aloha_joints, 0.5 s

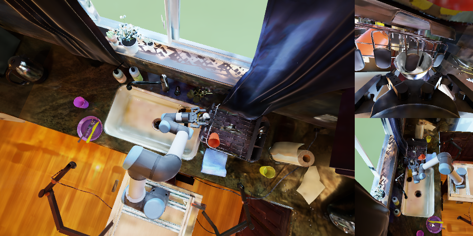R joints -184 -51 106 -91 -206 -46, 631 -137 127, 29 -92 26, 95 23 -21, 85. Camera 396 -20 1271, 15 5 -99, 30 -95 0
[-3.220, -0.890, 1.850, -1.592, -3.600, -0.802, 1.00]

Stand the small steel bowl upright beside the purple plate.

[-3.224, -0.880, 1.854, -1.604, -3.603, -0.799, 0.99]
